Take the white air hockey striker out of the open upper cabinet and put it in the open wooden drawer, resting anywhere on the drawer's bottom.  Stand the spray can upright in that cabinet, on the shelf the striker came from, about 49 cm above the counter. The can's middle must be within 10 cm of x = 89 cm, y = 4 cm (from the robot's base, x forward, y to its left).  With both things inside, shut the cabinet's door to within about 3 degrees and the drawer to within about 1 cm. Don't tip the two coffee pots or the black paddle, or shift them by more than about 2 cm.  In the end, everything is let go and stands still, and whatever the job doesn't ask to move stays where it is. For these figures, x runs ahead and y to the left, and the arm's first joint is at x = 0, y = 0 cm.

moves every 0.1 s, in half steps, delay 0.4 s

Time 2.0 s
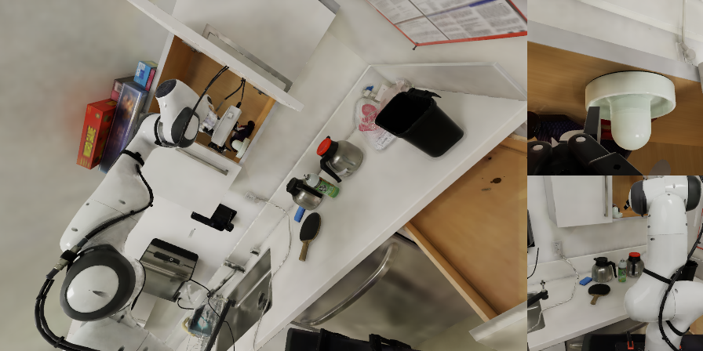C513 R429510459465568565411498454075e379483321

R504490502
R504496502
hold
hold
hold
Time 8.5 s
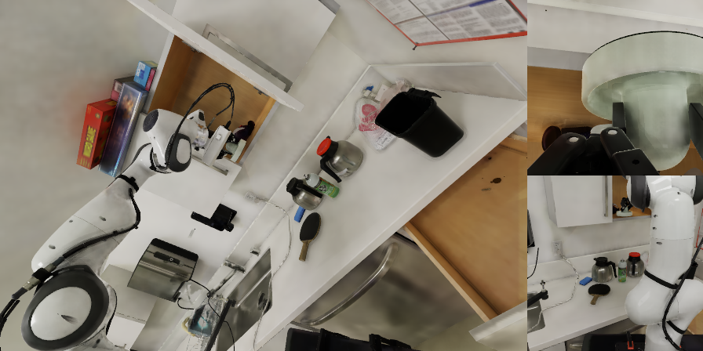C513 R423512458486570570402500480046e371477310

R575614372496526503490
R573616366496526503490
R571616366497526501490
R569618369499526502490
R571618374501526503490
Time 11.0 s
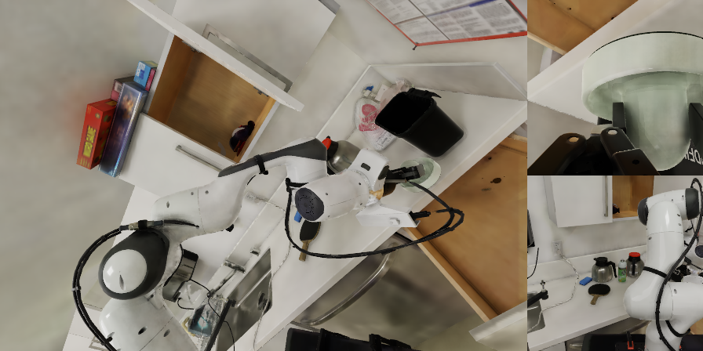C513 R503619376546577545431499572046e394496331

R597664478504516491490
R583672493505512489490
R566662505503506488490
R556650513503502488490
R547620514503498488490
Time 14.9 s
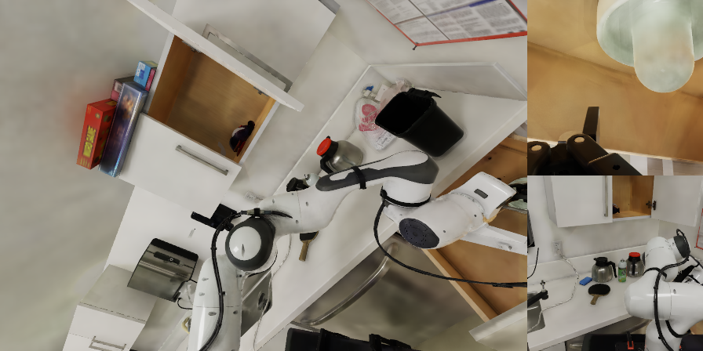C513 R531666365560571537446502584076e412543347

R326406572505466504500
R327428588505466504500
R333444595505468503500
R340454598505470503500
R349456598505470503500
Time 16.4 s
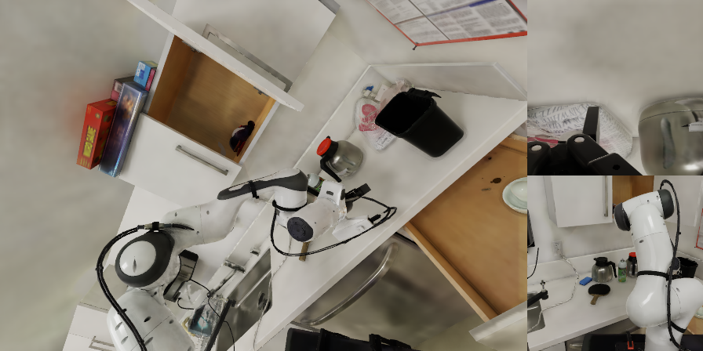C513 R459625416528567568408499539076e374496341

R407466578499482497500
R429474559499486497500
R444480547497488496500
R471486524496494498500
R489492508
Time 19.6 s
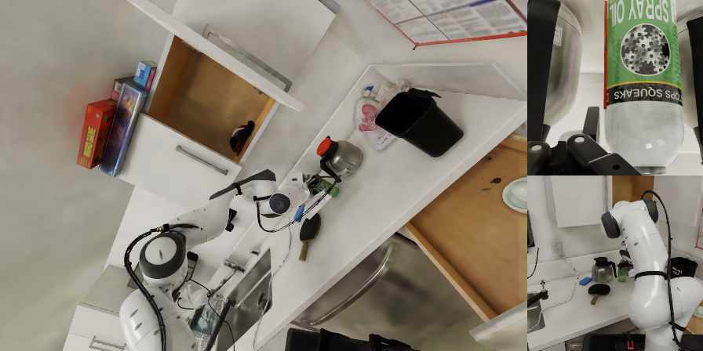C513 R428614466504559581400500505076e365505350

R516522519498500499460
R515520511500500500460
R512518508500500500460
R508520506500500500460
R506520505500498500460
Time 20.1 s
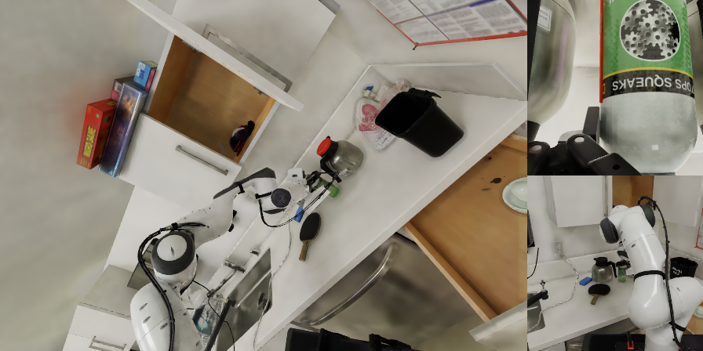C513 R428615473504559581400500505074e366510354

R506520505498498499460
R505520503498498499460
R504520502
R501520498
R500520496
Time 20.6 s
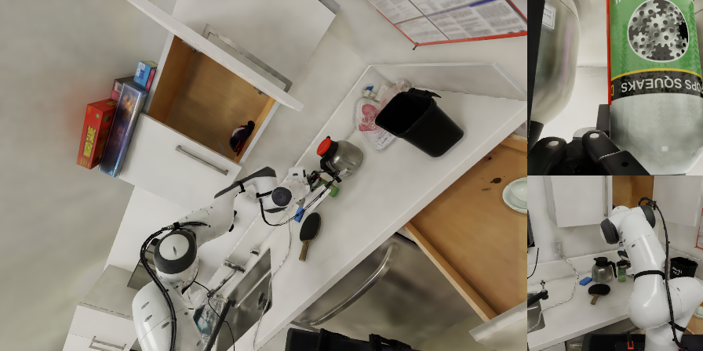C513 R429615474504558581400499505063e367511354

R501520494
R499520493
R499520493
R500496487
R499472479
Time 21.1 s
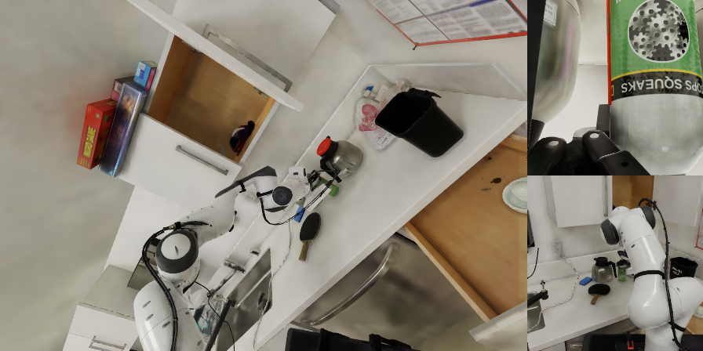C513 R430615475504558581400500505063e367511354

R499434466
R498394453
R496366443
R491340440505502503490
R485342444507502503490
R479358448506502505490
R475396455506502505490
R474428466506502505490
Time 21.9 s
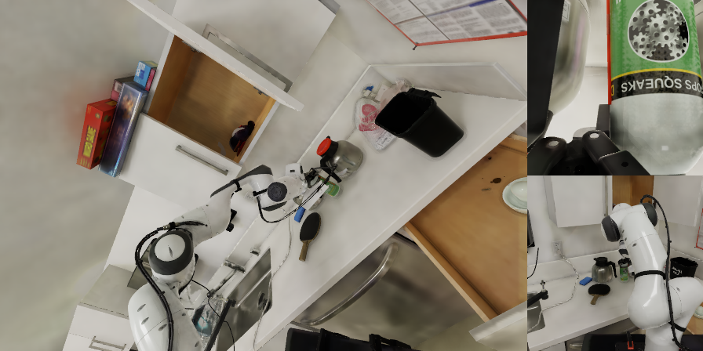C513 R432610472504561579400502504063e367507352

R477450474505502504490
R482458478
R484456483
R485452484505500503490
R488450488505500503490
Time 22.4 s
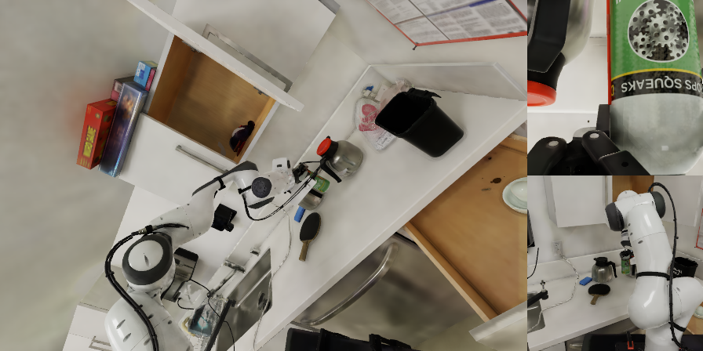C513 R431595467504560580400502504063e367497343

R491456491505500503490
R494466495
R496482498
R499496502
R500506504
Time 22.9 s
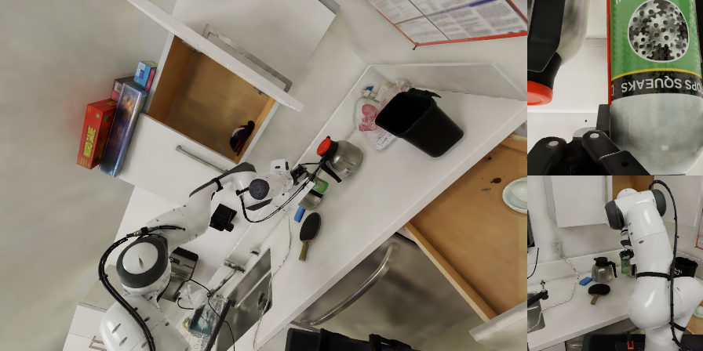C513 R430593465504560580400501504063e366495341

R502508505
R501508507
R503506508
R503506508
R503506508
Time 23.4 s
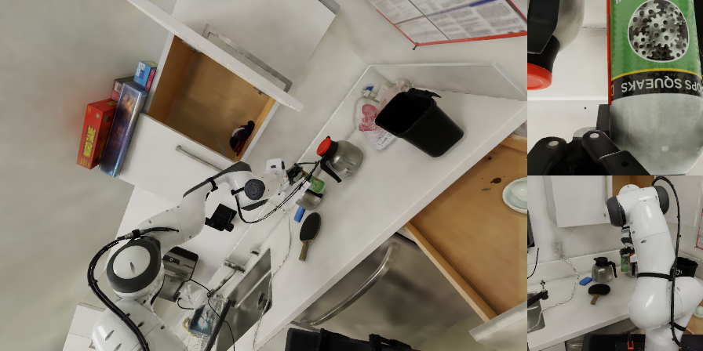C513 R429589464504559581400500505063e366492338

R503504508
R503502508
R503498508
R503498508
R502498505
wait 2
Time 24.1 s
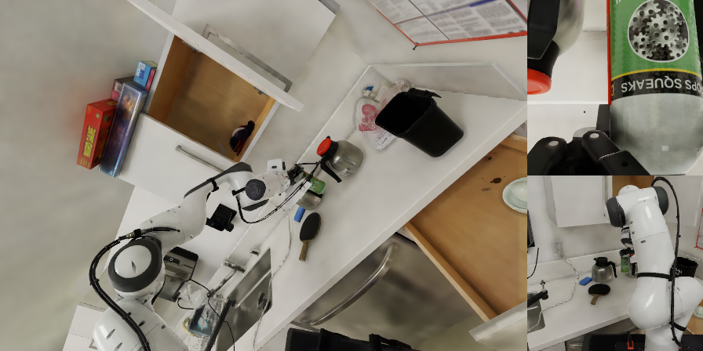C513 R429590464504559580400500504063e366493339

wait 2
R505472485
R508444473
R510398452
R509360431
R507330412
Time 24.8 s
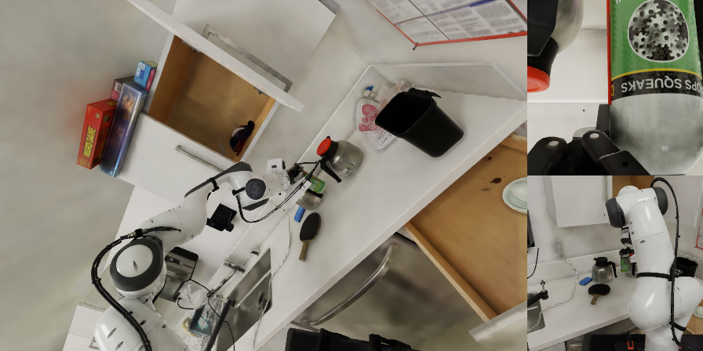C513 R429590465504559581400500504063e366493339

R502318399
R497316401503502504490
R492322405
R490326420
R491330431
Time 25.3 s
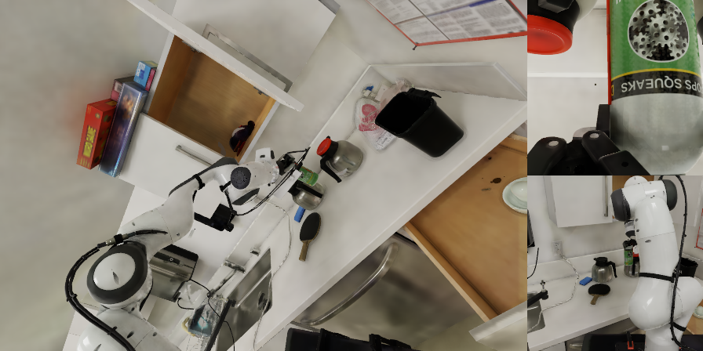C513 R434572460504559580400502504063e367486329

R495328451
R498326463501502503490
R503324479
R512318494
R516322512
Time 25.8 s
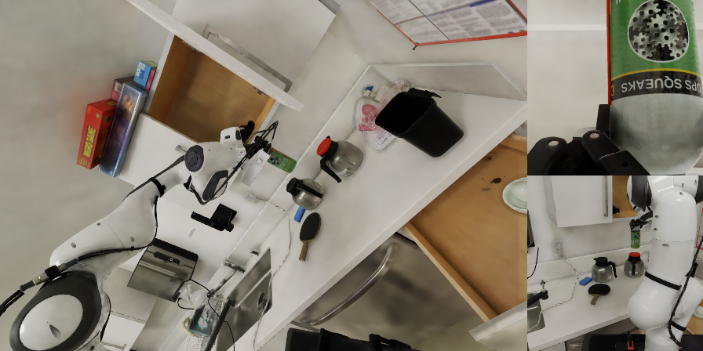C513 R439537448505559581400502506063e369476306

R518328527
R520352552
R523372573
R524410602
R524436625
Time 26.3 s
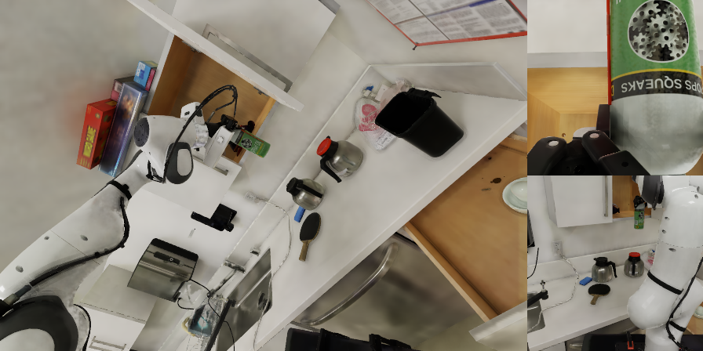C513 R441504444505558581400500506063e371474297

R519468645
R518488657
R514504655
R512512650
R509516633
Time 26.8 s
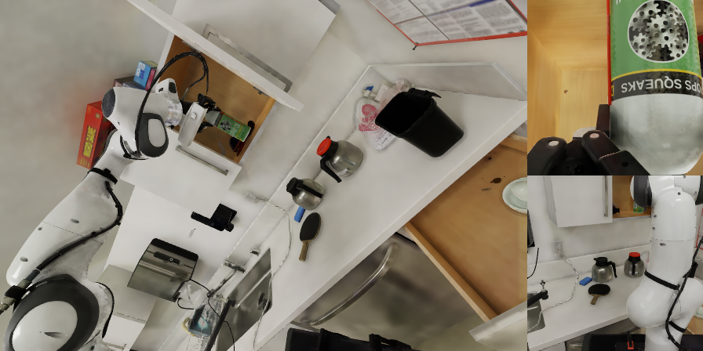C513 R444483454504559581400499506063e372477310

R507516619
R504516584
R502514556506498501490
R498510532506498501490
R496504518508498502490
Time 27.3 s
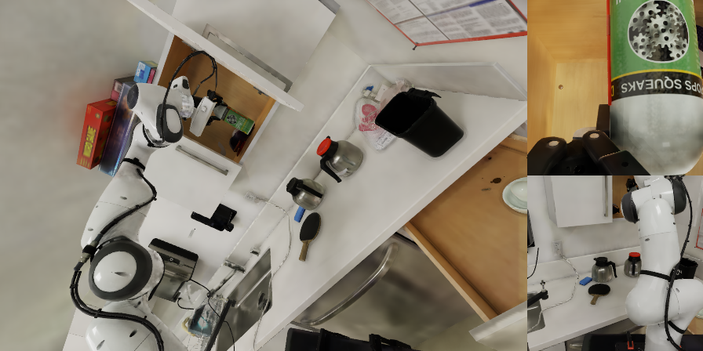C513 R446486476506561579400500507063e378490333

R494502513508498502490
R493506510508498502490
R493504510508498502490
R491504509508496502490
R488504506506496501525
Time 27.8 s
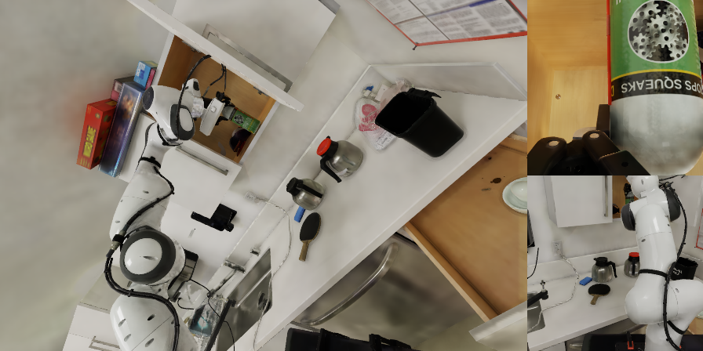C513 R447492484506562578400501507063e382498341

R488504506506496501525
R488504506506496501525
R487506505504494500518
R488508503504496502510
R490508502
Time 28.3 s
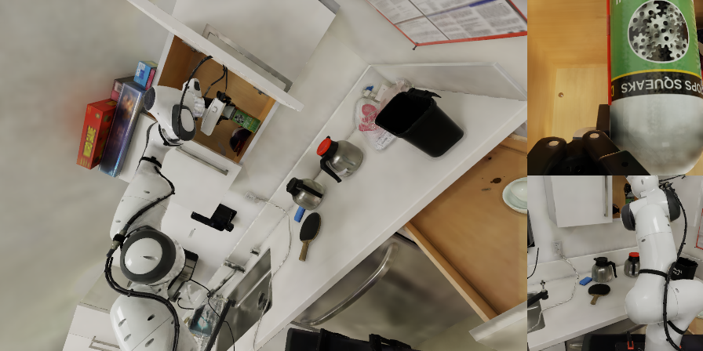C513 R448492484507561579400500508066e382498341

R494506499
R498504499
hold
hold
hold
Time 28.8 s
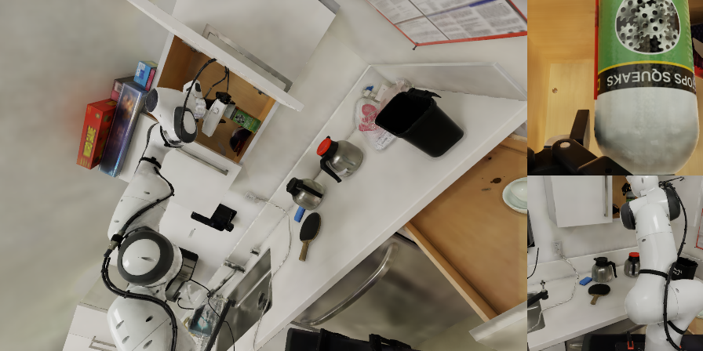C513 R447492485506559581400500507088e381497340

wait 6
R509500477
R514500453
R510500418
R502502390
R490510369499494502500
